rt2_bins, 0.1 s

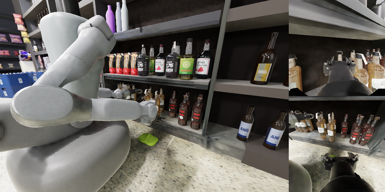R 300 -342 127, 78 20 -59, 27 -96 3, 97. L 635 -10 245, 91 -41 4, -41 -91 0, 47. Camera -320 -655 517, 79 54 -29, 56 -83 0

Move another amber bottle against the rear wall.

0 128 128 128 128 128 128 0 128 128 128 128 128 128 129
